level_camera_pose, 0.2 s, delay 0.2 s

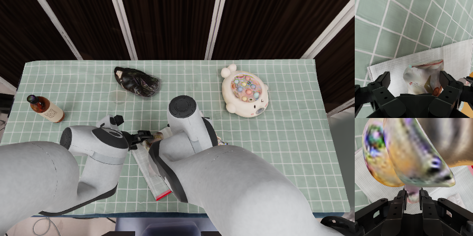R 35 804 203, 6 100 -2, -13 -1 -99, 19. L -132 820 200, 49 85 19, 79 -52 32, 82. Camera 872, 0 94 35, 100 0 0
R509701301506600498487499401019 L467705300549585519579448532082

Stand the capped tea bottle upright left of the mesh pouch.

R502709299507600499488500401000 L445684302539591515583458537082
